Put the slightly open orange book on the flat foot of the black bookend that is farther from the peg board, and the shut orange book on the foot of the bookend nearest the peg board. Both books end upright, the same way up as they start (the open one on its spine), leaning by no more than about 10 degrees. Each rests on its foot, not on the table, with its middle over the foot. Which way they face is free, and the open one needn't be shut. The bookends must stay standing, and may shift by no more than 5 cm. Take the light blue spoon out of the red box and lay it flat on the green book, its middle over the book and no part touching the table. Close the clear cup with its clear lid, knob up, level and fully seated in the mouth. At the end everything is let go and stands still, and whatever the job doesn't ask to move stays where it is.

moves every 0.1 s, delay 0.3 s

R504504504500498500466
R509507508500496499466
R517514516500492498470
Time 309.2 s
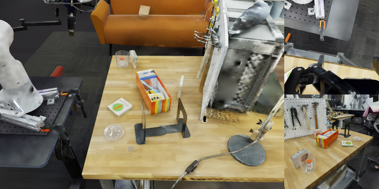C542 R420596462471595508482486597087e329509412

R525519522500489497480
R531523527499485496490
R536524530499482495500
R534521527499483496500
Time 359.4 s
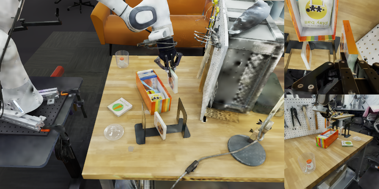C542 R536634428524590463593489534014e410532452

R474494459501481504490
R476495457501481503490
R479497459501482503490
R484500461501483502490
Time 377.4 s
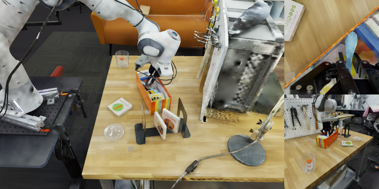C542 R509672451468594513539501592021e428545433

hold
hold
hold
hold
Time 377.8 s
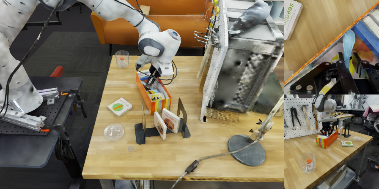C542 R510672452469594513540500592021e429545433

R498499499
R498499499
R499498499
R499498499
R498498500
R498499500
R498499500
R498499500
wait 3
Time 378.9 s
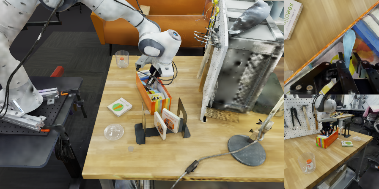C542 R510672452469594513540500592021e429546433

R501497499
R501496499
R502495499
R502494498
R501495498
R500497498
R499498499500499500478
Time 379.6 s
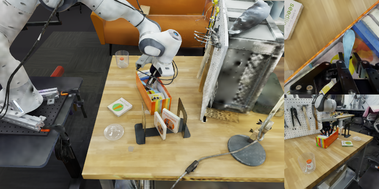C542 R510672452469594513540500592021e429546433

R499498499500499500478
R499498499500499500482
R500498499500499500489
R500498499500499500489
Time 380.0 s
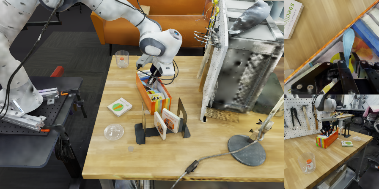C542 R511671451468594513540500592014e429546433

R500498499500499500489
hold
hold
hold
hold
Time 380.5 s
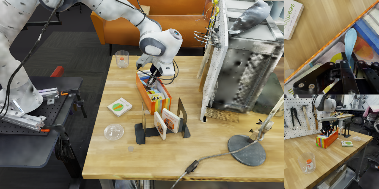C542 R511671451468594513540500592011e429546432

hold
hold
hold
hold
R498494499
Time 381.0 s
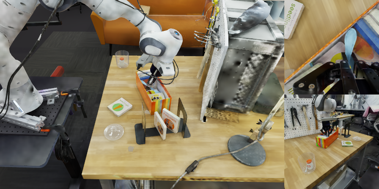C542 R510671451468594513539500592011e429545432

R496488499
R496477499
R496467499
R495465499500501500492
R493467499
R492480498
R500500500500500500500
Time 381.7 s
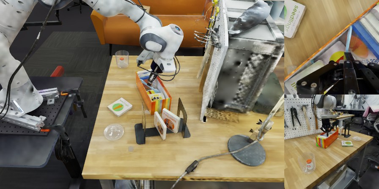C542 R511664451469594514538499592000e427543432

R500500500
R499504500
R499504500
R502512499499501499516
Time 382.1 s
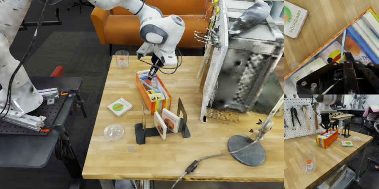C542 R512657452469594515538498593000e425539431

R504521498498502498516
R503531498497502497512
R503538498496503496500
R502540499495504495500
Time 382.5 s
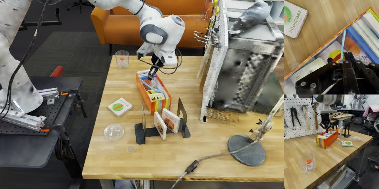C542 R512657452469594514538498593008e425539431

R501533501496503496500
R500528502496503497500
R499523502497503498500
R500521501497503498500
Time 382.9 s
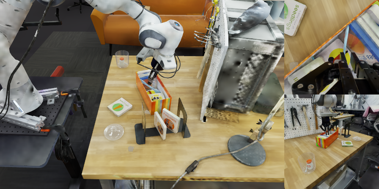C542 R512663451472595513539498592015e426541432

R499521501497503498500
R500521501497503498500
R499522501497503498500
R499522502498503498500
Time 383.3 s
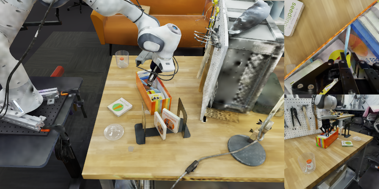C542 R512667452472595513539499592015e427542433

R499521502498503498500
R500517501498503498500
R501515501498503498500
R501512501498503498500
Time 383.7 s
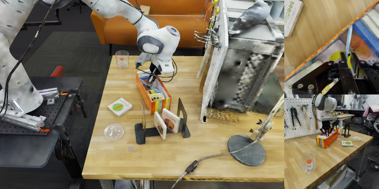C542 R511670452473595512539499592015e427543433

R501512501498503498500
R501512501498503498500
R501512501498503498500
R500511501498502499500
R500508501
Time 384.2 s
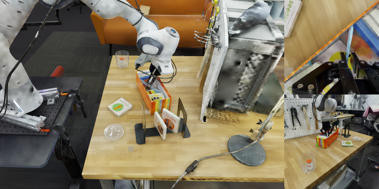C542 R511671452473596512539499592015e427543433

R501504499
R502500498
R502498497
R502497498
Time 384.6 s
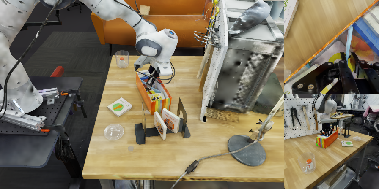C542 R511674453474596511541500591015e428544434

R501498499
R501498500
R501498501
R501498501
